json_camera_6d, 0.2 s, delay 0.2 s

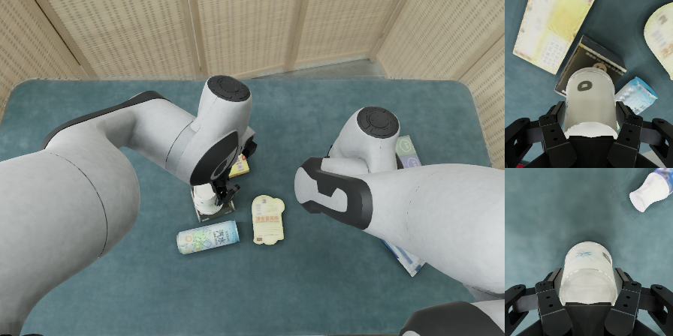R 201 39 864, -2 35 93, 3 93 -35, 60. L -103 55 791, -21 55 81, 77 60 -22, 60. Camera 870, 2 -35 -93
{"right": {"position": [0.201, 0.039, 0.864], "rotation": [1.000, -0.018, 0.026, 0.026, 0.935, -0.354], "gripper": 0.060}, "left": {"position": [-0.103, 0.055, 0.791], "rotation": [0.607, -0.576, 0.547, 0.767, 0.604, -0.215], "gripper": 0.060}}

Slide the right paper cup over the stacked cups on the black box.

{"right": {"position": [0.201, 0.037, 0.871], "rotation": [1.000, -0.011, 0.023, 0.018, 0.935, -0.355], "gripper": 0.060}, "left": {"position": [-0.100, 0.054, 0.798], "rotation": [0.605, -0.581, 0.544, 0.769, 0.604, -0.211], "gripper": 0.060}}
